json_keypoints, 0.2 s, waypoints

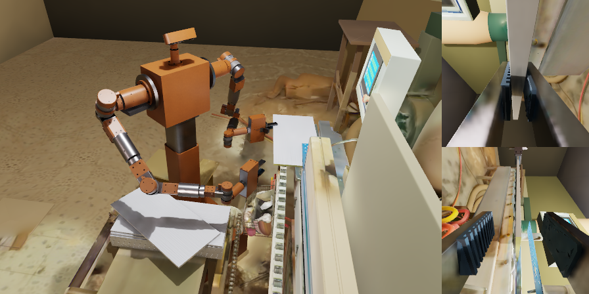R 433 160 227, -19 98 0, 0 0 100, 45. L 222 502 229, 39 92 0, 0 0 -100, 9. Camera 1233 -819 1195, -62 55 -56, 67 75 0
{"right": {"points": [455.8, 41.8, 226.9, 432.9, 159.5, 193.9, 432.7, 159.7, 259.2]}, "left": {"points": [175.6, 391.4, 229.3, 222.3, 501.9, 214.5, 222.3, 502.0, 243.7]}}

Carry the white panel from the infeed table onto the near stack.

{"right": {"points": [455.7, 41.9, 226.7, 432.9, 159.7, 194.5, 432.7, 159.7, 258.7]}, "left": {"points": [159.2, 388.3, 229.6, 205.7, 498.8, 219.1, 205.7, 498.9, 239.1]}}
